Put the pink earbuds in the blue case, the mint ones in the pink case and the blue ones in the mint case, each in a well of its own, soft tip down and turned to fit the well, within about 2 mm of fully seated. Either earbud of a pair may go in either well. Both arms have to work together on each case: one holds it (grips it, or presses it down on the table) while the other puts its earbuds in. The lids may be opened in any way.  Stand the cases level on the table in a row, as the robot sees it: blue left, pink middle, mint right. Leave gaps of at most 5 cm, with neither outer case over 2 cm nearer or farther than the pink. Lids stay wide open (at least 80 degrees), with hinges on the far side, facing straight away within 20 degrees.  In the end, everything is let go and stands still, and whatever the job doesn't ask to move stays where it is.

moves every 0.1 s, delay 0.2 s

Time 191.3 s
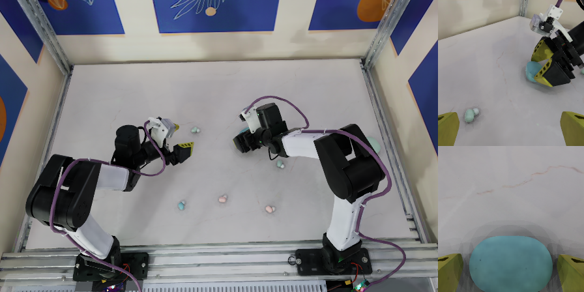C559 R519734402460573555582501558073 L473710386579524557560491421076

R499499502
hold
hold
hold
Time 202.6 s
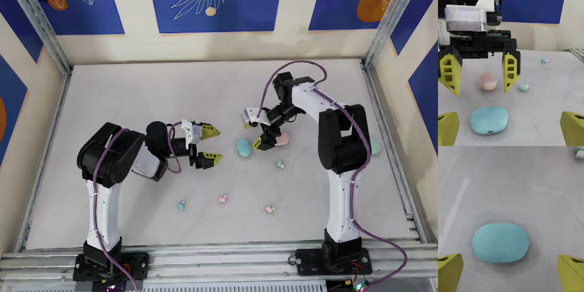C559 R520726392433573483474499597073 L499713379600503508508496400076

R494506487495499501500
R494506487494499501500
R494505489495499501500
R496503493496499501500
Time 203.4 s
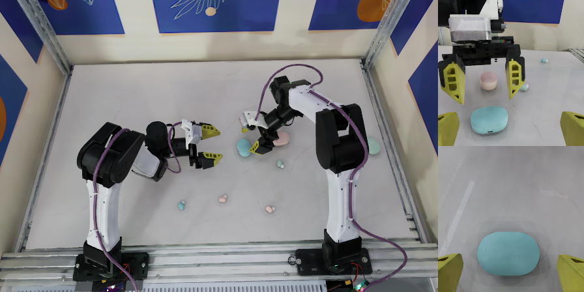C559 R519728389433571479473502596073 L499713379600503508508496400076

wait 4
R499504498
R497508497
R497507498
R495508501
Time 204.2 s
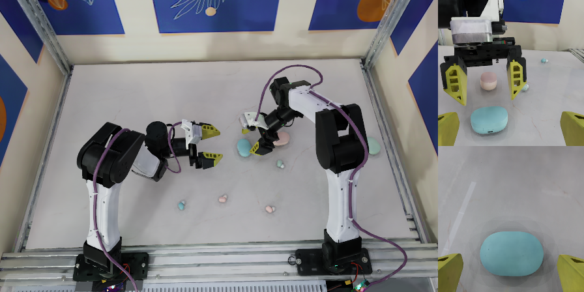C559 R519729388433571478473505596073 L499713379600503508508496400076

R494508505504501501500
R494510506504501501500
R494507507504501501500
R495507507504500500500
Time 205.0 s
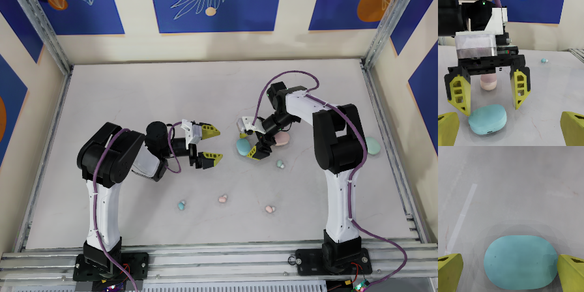C559 R516732387431570479474503596073 L499713379600503508508496400076

R500508501501500497500
R500508502501500497500
R500507502501500497500
R501507502502500497500
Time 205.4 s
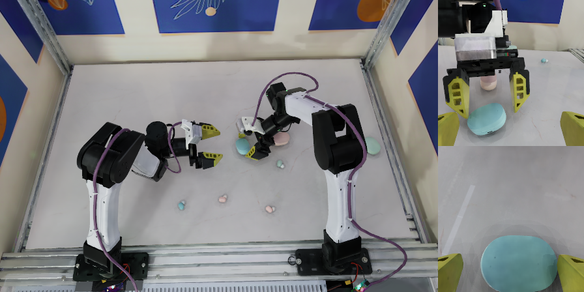C559 R516732387431569479474503597073 L499713379600503508508496400076

R501507502502500497500
R502506502
R503505501
R503504500
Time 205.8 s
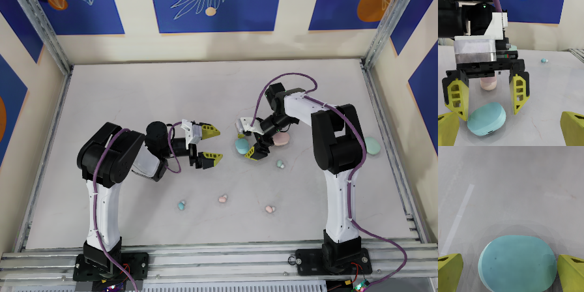C559 R515733388432570480474502596073 L499713379600503508508496400076

hold
R499496503
R498494503
R498494503
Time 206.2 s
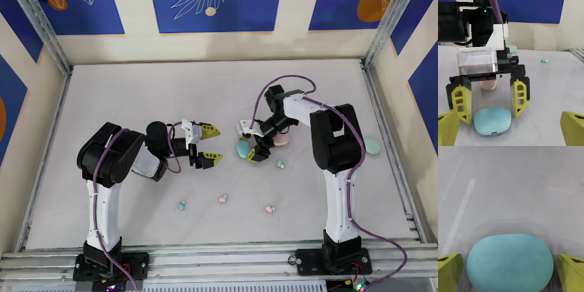C559 R517736387434572479474504597073 L499713379600503508508496400076

R497493501
R496491500
R496492500
R496492500
R497492500
R497492500
R497492501
R497492501
R497492501502500502500
R498492501
R498492501
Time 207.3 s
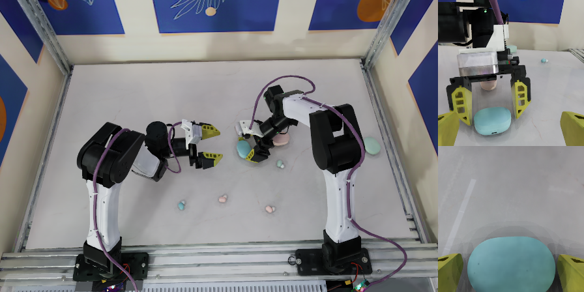C559 R516736387434572479474504597073 L499713379600503508508496400076

R499494501
R499497501
hold
hold
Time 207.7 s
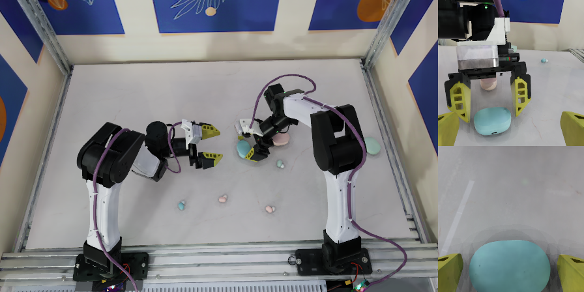C559 R515733387433572480474502597073 L499713379600503508508496400076

R500500500
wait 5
R500500500500500500495
R500500500500500500495
R500500500500500500492
R500500500500500500492
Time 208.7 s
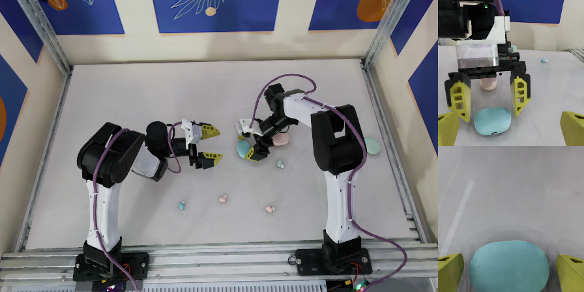C559 R515733387433572480474502597069 L499713379600503508508496400076

R500500500500500500492
R500500500500500500492
R500500500500500500492
R500500500500500500492
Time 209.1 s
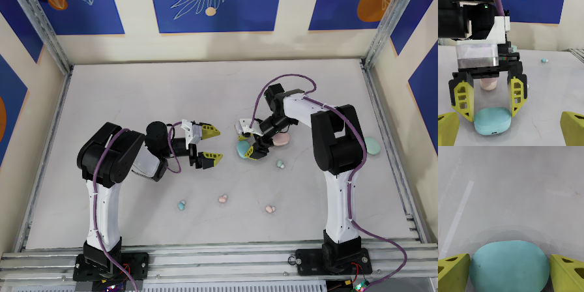C559 R515733387433572480474502597060 L499713379600503508508496400076

R500500500500500500495
R500500500500500500495
R500500500500500500506
hold
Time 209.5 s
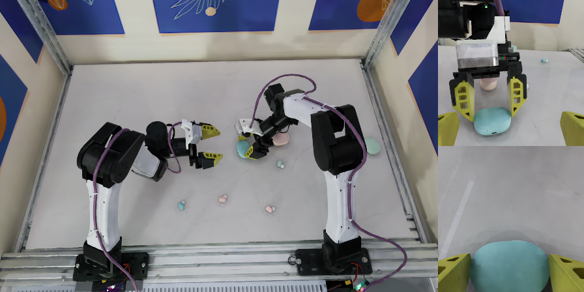C559 R515733387433572480474502597059 L499713379600503508508496400076

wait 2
R500497500
R500494500
R500494500
R500494500
R500494500
R500494500
R500495500
R500496500
R500497501
R500498501
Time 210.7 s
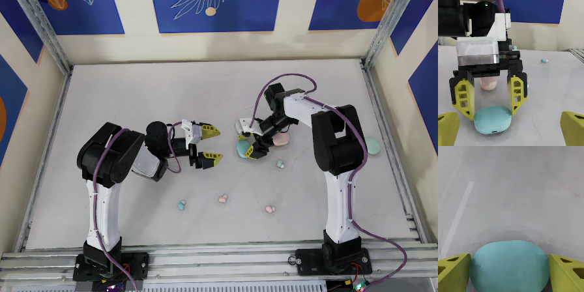C559 R515733387433572480474502597059 L499713379600503508508496400076

hold
hold
hold
R500503501
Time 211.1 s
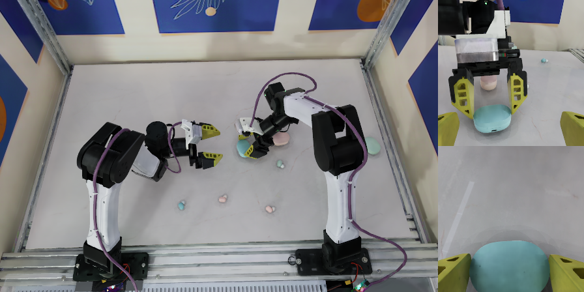C559 R515732387433572480474503597059 L499713379600503508508496400076

R500506501
R500506501
R500506501
R500506501
R500506501
R500506501
R500505501
R500505500
R500505500
R501505499
R501505498
R501505497
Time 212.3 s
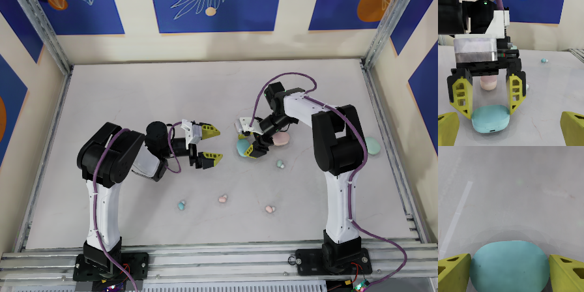C559 R515732388433571481474501597059 L499713379600503508508496400076

R501505497
R501505497
R501504498
R501503499
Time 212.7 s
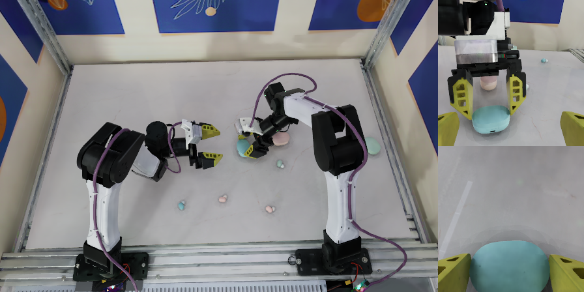C559 R515732387433571481474501597059 L499713379600503508508496400076

R500502500
R500502500
R500502500
hold
hold
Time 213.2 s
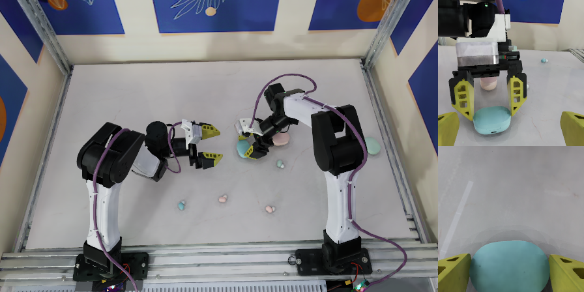C559 R515733387433572481474502597059 L499713379600503508508496400076

R500499500500500500514
R500500500500500500507
hold
hold
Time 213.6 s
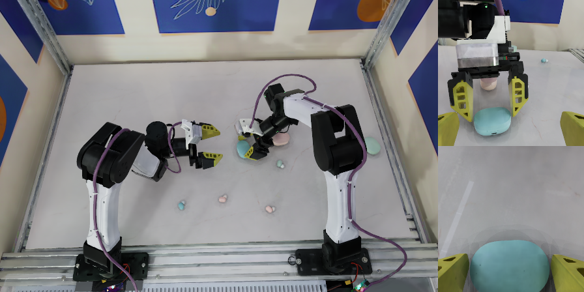C559 R515733387433572480474502597070 L499713379600503508508496400076

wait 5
R500501500
R500503500
R500503500
R500503500
R500503500
R500503500
R500502500
hold
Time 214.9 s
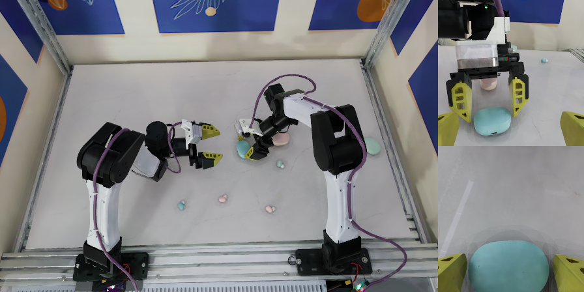C559 R515734387433572481474502597067 L499713379600503508508496400076

hold
hold
R501502499
R501503499
R500502499
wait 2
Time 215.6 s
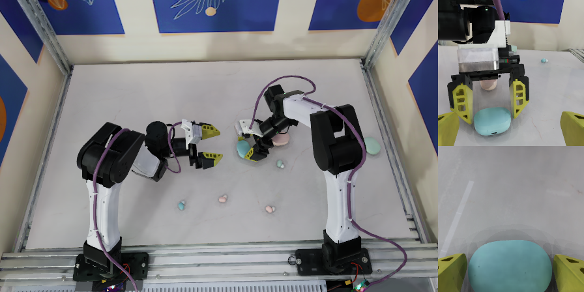C559 R515735387433572480474503597067 L499713379600503508508496400076

hold
R500500500500500500495
R500500500500500500495
R500500500500500500492
R500500500500500500492
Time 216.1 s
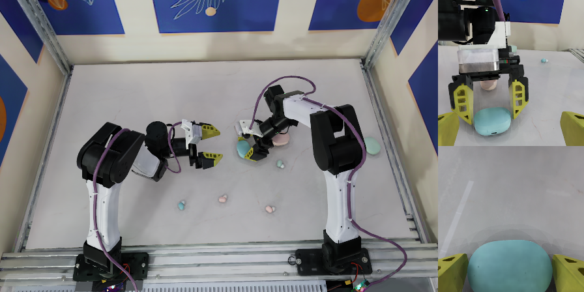C559 R515735387433572480474502597063 L499713379600503508508496400076

R500500500500500500492
R500500500500500500495
R500500500500500500495
R500500500500500500506
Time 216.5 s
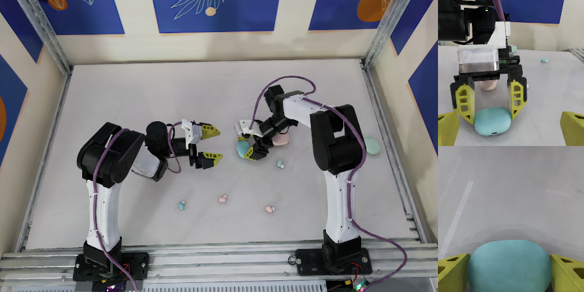C559 R515735387433572480474502597060 L499713379600503508508496400076

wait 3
R500485500
R500470500
R500469500
R494456499500503500500 L489500499
R490446496501506500500 L479500499
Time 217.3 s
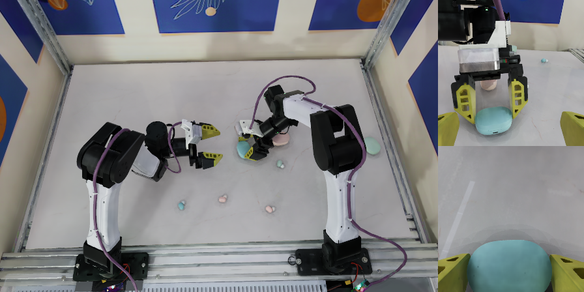C559 R516734387433572479474504597060 L499713379600503508508496400076

R490447496502506500500 L479499498
R485443493503509501500 L480495497
R484446490501512501500 L485493494503503499500
R484452489500514501500 L487493493503504499500
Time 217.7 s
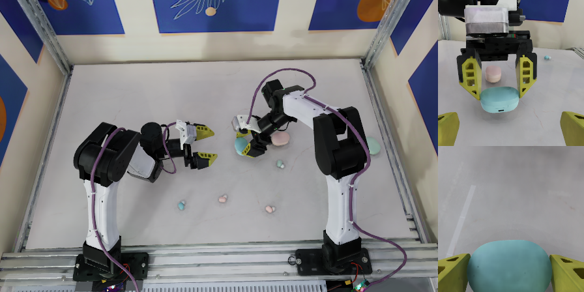C559 R512724385432571482479504598060 L494714380599504512512493401076

R481460491501513501500 L490494494503503499500
R480468496502511501500 L494494495503503499500
R481475499503510501500 L497494495504503499500
R484477502504509501500 L498494496504503499500
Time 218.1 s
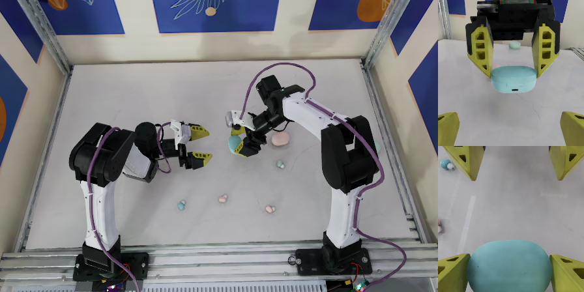C559 R506715379430570485488509599060 L491714379599504511511493401076

R491479504505507501500 L498494496504503499500
R492479507507505502500 L498494497504502499500
R492481508508504502500 L498494497504502499500
R491483506508502501500 L498496498503501499500
